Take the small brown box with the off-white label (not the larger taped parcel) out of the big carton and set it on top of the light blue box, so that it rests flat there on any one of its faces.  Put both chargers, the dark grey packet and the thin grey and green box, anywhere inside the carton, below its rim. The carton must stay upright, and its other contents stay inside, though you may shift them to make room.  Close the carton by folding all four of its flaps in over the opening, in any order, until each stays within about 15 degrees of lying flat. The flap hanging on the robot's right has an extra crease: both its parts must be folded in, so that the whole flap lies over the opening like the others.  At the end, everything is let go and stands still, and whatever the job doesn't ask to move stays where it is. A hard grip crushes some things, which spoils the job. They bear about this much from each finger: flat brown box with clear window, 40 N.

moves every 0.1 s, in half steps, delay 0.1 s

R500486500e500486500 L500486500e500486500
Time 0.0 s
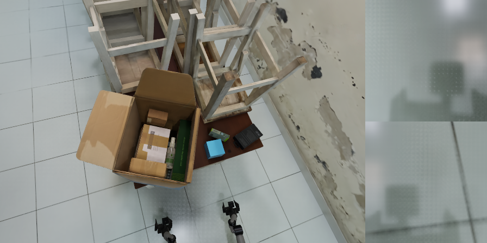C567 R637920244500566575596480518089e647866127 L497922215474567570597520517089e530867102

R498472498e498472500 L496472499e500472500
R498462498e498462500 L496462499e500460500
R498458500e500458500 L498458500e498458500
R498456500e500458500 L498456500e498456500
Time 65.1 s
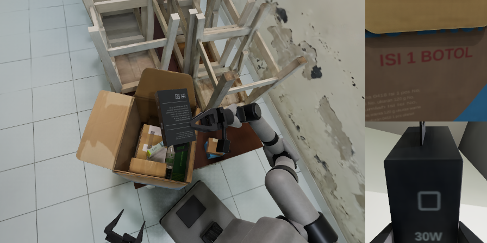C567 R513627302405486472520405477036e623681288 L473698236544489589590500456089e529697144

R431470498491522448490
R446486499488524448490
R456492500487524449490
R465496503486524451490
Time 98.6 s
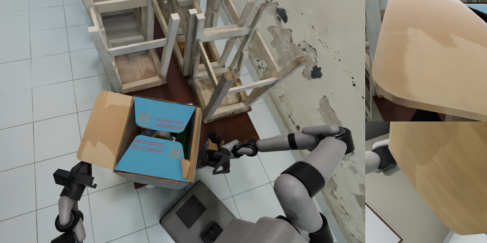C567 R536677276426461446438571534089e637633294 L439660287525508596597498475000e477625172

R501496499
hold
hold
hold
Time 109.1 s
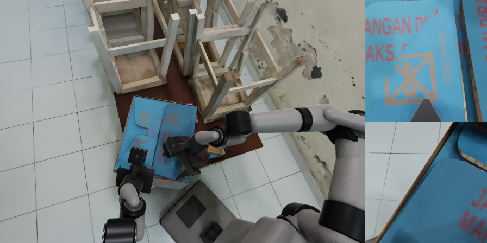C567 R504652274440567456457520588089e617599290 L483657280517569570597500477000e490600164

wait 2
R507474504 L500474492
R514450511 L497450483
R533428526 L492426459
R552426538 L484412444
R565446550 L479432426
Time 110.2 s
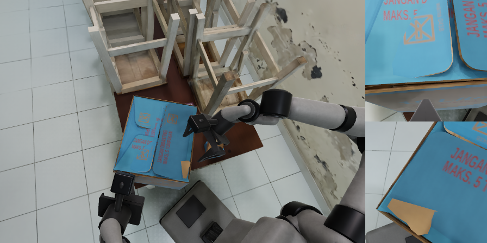C567 R520635286440567456458520588089e631595281 L478640261516569571597500477000e502596147

R510498504 L501494490
L501496499
L503498500
hold
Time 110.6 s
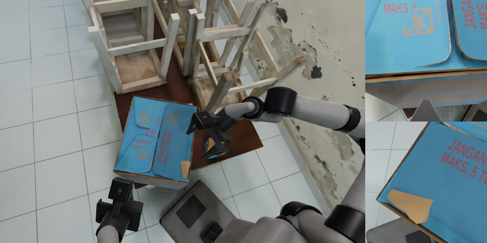C567 R522635287440567456458520589089e633595280 L478639259516569571597500477000e504596145

hold
hold
hold
hold
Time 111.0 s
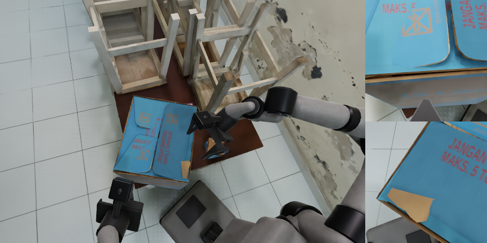C567 R522635287440567456458520588089e633595280 L478639259517569570597500477000e504596145

hold
L500498500500500500540
L500498500500500500540
L500498500500500500540
L500498500500500500540
L500498500500500500540
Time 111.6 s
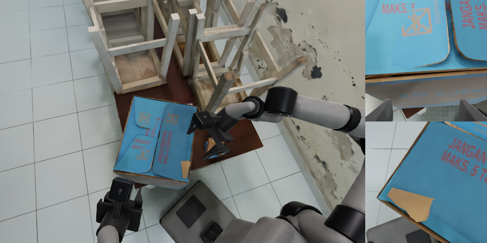C567 R522635287440567456458520588089e633595280 L478639259517569570597500477050e504596145

L500498500500500500533
L500498500500500500516
L500498500500500500505
hold
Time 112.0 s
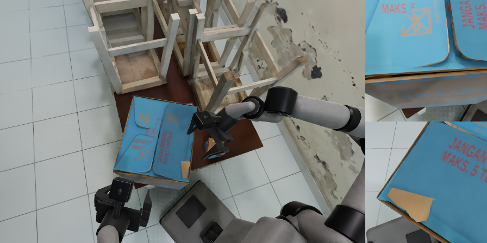C567 R522635287440567456458520588089e633595280 L478639259517569570597500477088e504596145

hold
hold
hold
hold
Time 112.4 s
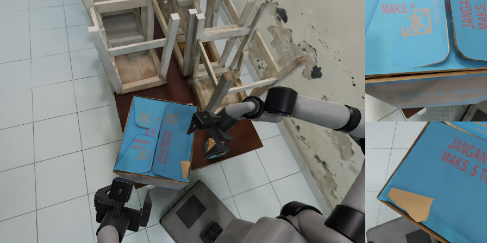C567 R522635287440567456458520588089e633595280 L478639259517569570597500477089e504596145

hold
hold
hold
hold
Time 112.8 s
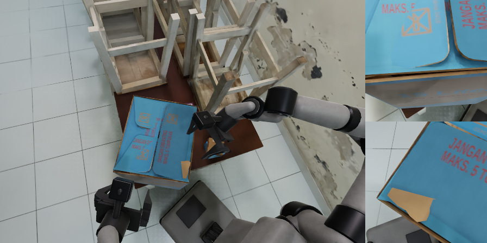C567 R522635287440567456458520588089e633595280 L478639259517569570597500477089e504596145

hold
hold
hold
hold
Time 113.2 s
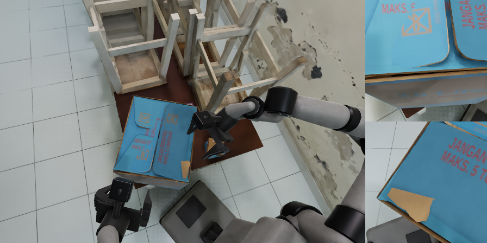C567 R522635287440567456458520588089e633595280 L478639259517569570597500477089e504596145

done
